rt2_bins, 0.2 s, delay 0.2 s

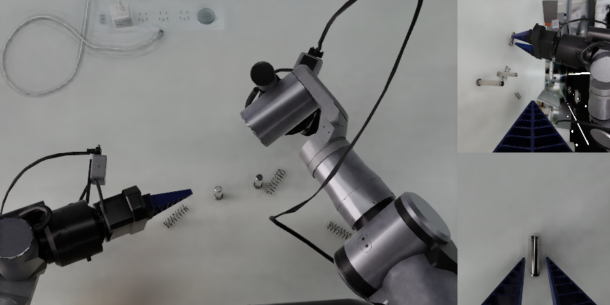R 525 -129 23, 33 -18 -93, -48 -88 0, 33. L 365 76 135, 37 -90 -21, 5 -21 98, 0. Camera 131 22 1125, 29 -2 -96, -7 -100 0

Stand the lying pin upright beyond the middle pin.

0 128 128 126 128 128 128 177 128 128 128 128 128 128 255
